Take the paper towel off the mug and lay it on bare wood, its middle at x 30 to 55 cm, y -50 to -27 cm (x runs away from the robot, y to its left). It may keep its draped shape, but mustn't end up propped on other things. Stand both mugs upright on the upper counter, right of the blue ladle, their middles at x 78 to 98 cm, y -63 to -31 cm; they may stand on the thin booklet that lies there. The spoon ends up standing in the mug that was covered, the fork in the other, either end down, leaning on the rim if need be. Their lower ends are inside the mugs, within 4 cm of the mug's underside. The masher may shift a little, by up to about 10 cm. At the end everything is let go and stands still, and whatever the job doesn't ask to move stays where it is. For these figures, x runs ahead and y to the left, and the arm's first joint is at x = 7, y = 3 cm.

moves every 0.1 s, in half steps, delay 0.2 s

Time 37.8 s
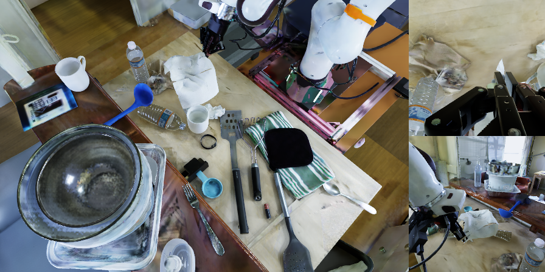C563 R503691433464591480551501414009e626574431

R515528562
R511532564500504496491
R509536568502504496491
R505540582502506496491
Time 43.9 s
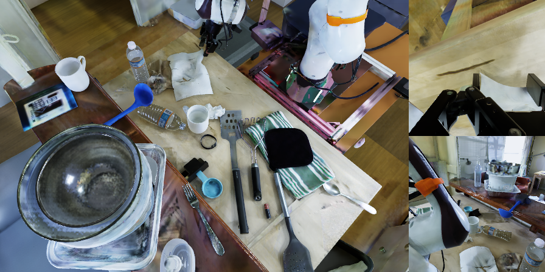C563 R502726473467594491529501404060e580579431

R516460502
R530428502
R544400499
R546382463496502502500
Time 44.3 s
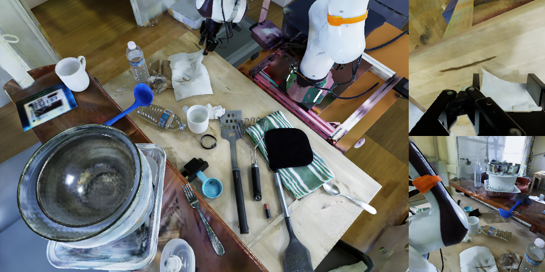C563 R502722474468594491530502405060e585577433

R545374427496498504500
R535396400494496506500
R525424390496494506500
R517450392500492502500
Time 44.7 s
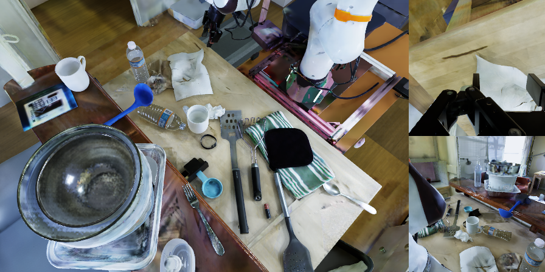C563 R506707469469594490533500405060e604574436

R513476424502494500500
R509484430504494498495
R507486430504494496495
R505484418504492496500
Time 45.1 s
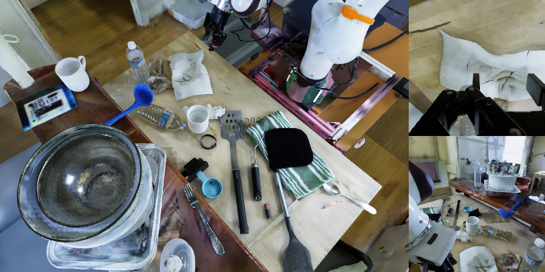C563 R507700453467593486538500408057e619574435

R505486436502494498500
R505484432502494498500
R503482426502494498500
R501480412502492498500
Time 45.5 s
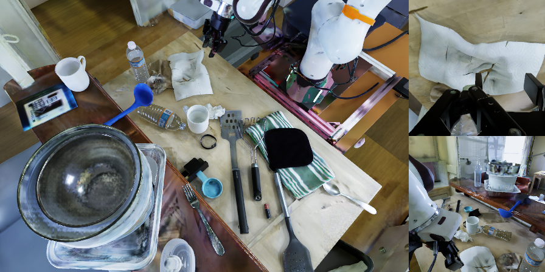C563 R506698444468593485542500409055e621574433

R501484428504494498500
R503484426504494498500
R503484424504494498500
R503482412504492498500
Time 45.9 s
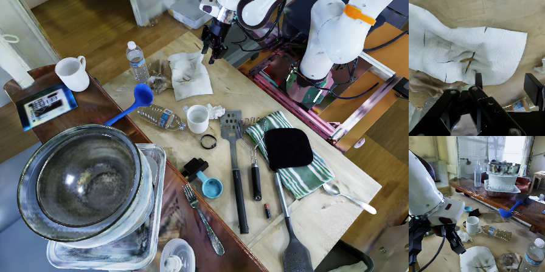C563 R505695431469593483548500412055e624574432

R503486430504494498500
R501488428504494498494
R501488426504494498494
R499486414504492498495
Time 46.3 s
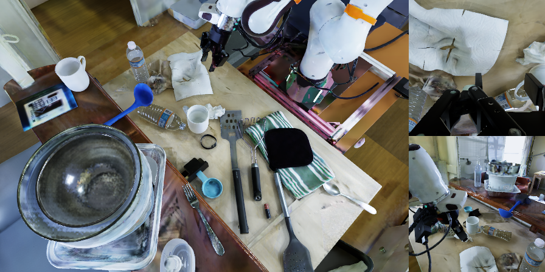C563 R505693420469593481552500414054e625574432

R497488430502494498500
R495490426502494498500
R493494422502494498500
R491498410502492496500
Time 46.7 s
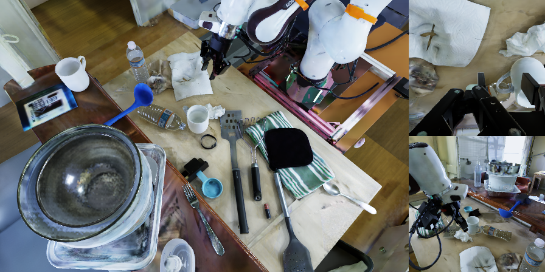C563 R506692408470593480557501418049e625574431

R491502426502496496500
R489512422502496496500
R487522418502494496500
R485528406502494496500
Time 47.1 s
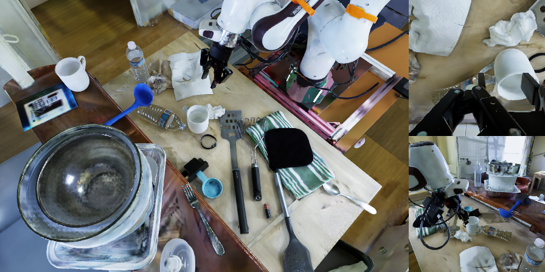C563 R506691398471593479561501421049e624574431

R483526424
R481532426500498500495
R481536432500498500495
R481538432500496500495
